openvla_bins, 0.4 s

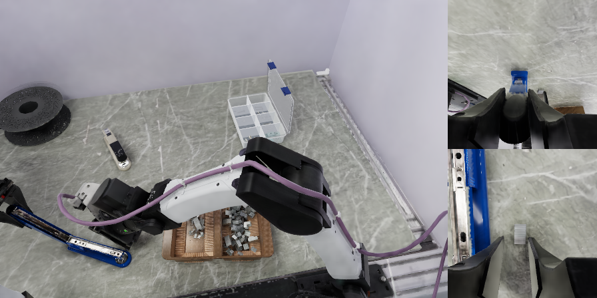R -250 204 726, -67 32 67, 27 -74 62, 27. L -450 151 673, 17 66 73, 27 -74 61, 27. Camera 711, 0 -63 -77

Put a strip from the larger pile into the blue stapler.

128 128 128 128 129 127 79 128 128 128 128 128 128 60
